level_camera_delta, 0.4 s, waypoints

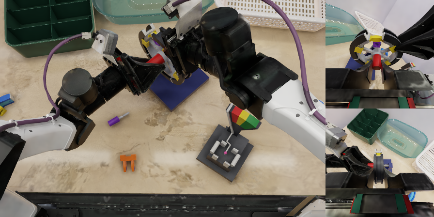R 15 617 356, -59 47 66, 74 0 67, 30. L -23 690 352, 75 1 66, 56 -55 -62, 24. Camera 848, -1 94 33, 100 1 0

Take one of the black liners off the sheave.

R504514497474501478487 L498502502536498534485
